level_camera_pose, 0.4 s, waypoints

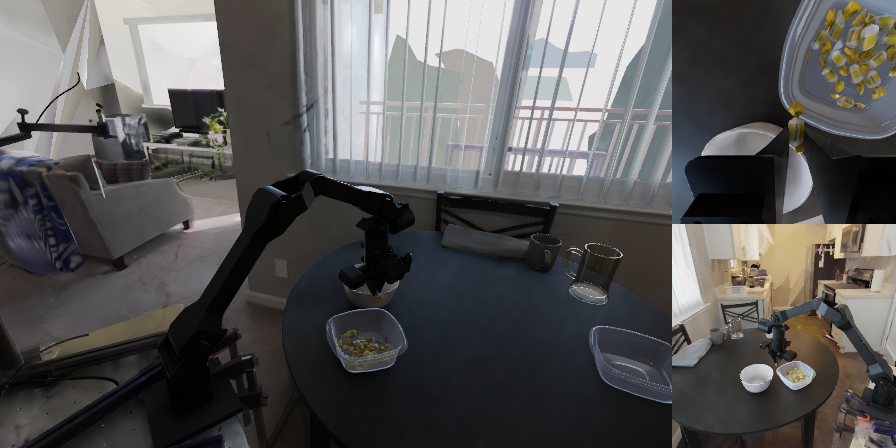R 102 505 730, 6 100 6, -84 8 -54, 10. Camera 617, 0 41 91, 100 0 0
R526626433506600506416508446010

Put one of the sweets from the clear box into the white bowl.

R525619444506600505423508436005
